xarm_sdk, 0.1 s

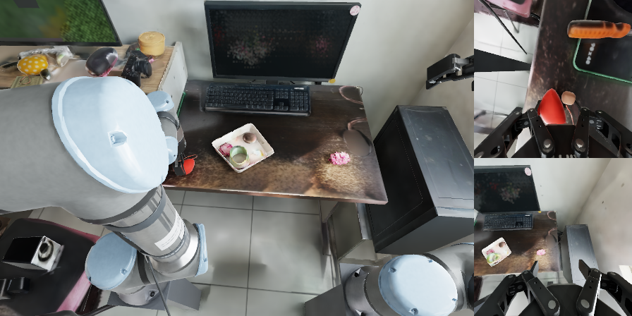R 366 -389 415, 46 -2 -89, -3 -100 1, 88. L 370 283 25, 0 1 -100, 97 24 0, 70. Camera -102 11 790, 56 8 -83, 9 -100 -4
right.set_servo_cartesian([366.3, -389.3, 414.8, 179.7, -27.3, -1.7])
right.set_gripper_position(850)
left.set_servo_cartesian([369.9, 282.8, 24.8, 179.8, -0.4, 103.6])
left.set_gripper_position(677)

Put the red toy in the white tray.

left.set_servo_cartesian([379.1, 259.5, 77.3, 179.8, -0.2, 99.4])
left.set_gripper_position(286)
